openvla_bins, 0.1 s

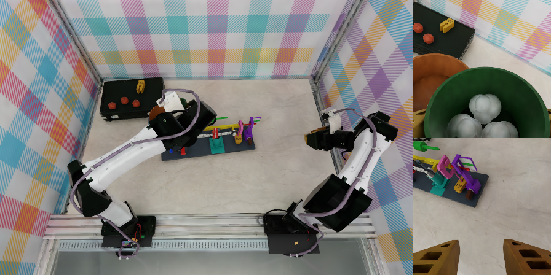R 361 -8 829, -54 -14 83, 82 -33 47, 36. L -93 -89 803, -21 -47 85, 87 -49 -6, 75. Camera 960, -1 -50 -87

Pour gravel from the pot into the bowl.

128 128 128 128 128 128 98 128 128 128 128 128 128 96
